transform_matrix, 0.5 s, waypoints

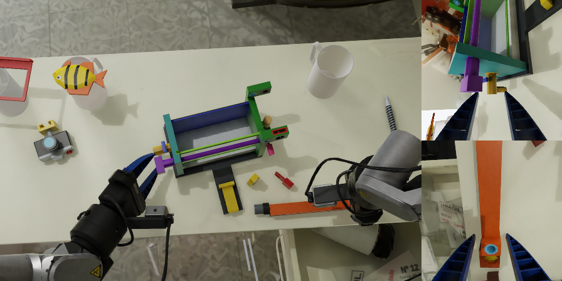R 324 -277 23, -3 -3 -100, 99 11 -3, 49. L 391 165 62, 81 -46 -37, -49 -17 -85, 40. Camera 138 31 1125, 28 1 -96, 2 -100 0
right matrix: -0.108 0.994 -0.028 0.324 0.994 0.107 -0.029 -0.277 -0.026 -0.031 -0.999 0.023; gripper: 0.049
left matrix: -0.325 -0.493 0.807 0.391 -0.873 -0.172 -0.456 0.165 0.363 -0.853 -0.375 0.062; gripper: 0.040

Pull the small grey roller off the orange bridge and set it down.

right matrix: -0.108 0.994 -0.027 0.324 0.994 0.107 -0.030 -0.278 -0.027 -0.030 -0.999 0.022; gripper: 0.011
left matrix: -0.325 -0.493 0.807 0.390 -0.873 -0.172 -0.456 0.165 0.364 -0.853 -0.374 0.063; gripper: 0.042
